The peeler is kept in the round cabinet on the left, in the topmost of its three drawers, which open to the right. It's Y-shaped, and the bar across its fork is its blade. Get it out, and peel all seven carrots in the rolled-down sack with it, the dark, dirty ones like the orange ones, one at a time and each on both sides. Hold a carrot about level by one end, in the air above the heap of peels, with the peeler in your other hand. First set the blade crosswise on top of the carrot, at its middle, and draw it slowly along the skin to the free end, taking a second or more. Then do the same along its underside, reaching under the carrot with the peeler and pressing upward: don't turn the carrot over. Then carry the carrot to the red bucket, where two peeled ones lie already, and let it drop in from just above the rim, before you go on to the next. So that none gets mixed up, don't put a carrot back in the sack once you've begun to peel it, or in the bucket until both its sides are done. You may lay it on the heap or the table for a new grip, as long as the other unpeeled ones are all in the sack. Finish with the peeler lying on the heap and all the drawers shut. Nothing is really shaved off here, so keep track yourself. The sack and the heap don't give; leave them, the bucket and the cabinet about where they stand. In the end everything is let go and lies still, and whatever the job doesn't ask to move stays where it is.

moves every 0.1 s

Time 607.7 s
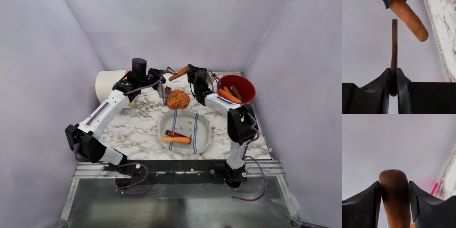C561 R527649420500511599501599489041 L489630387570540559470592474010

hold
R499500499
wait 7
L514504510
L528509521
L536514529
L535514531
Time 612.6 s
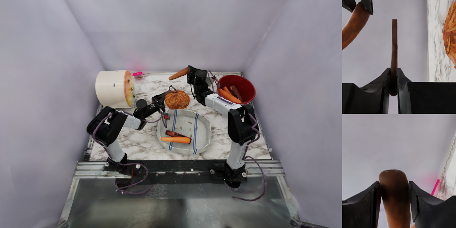C561 R528651419500517599493598484041 L493671386579501562501600497010

R498500502 L532464539518496483491
R498499502 L523474530513496486491
R498498502 L509479517508496490491
R498500501 L501482509505496492491
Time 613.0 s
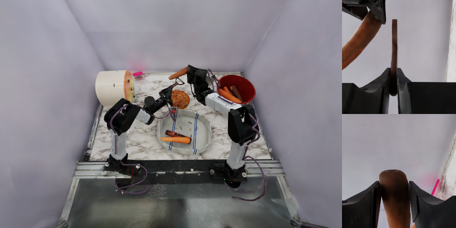C561 R527650420500517599493598483041 L502668395578487562510599508010

R498502500 L495484504503497494491
R499503500 L495485503503497495491
R499503500 L496487503502498495491
R500502500 L496488503502498496491
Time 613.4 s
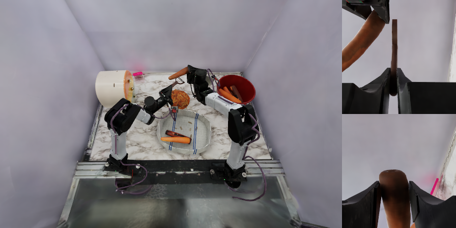C561 R527650419499518598494598482041 L501666395577485562512599510010

L496490503502498496491
L497492502501498497491
L497495502
L499498501
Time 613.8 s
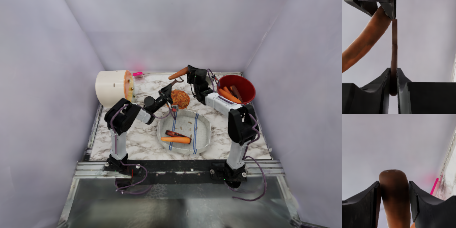C561 R527650419499518598494598482041 L500664395575482563515598511010

hold
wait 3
L499490499
L498481498
L498473498
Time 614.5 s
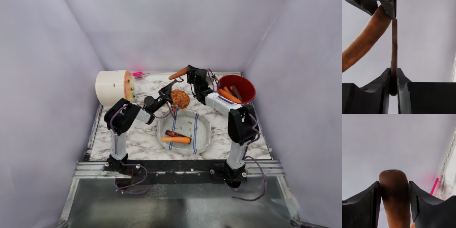C561 R527650420499518598494598482041 L500663396575482564515598511010

L498466498
L499467499
L499473500
R500504500 L498473499
